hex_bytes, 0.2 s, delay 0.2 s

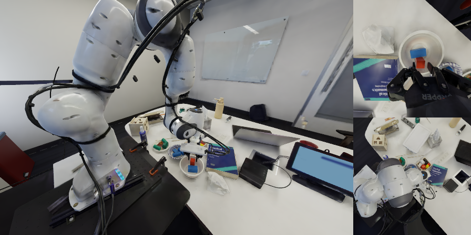R 92 552 485, 0 100 0, -96 0 28, 45. Camera 631, -1 45 89, 100 2 0

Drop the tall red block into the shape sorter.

8008048237E980881B7A4
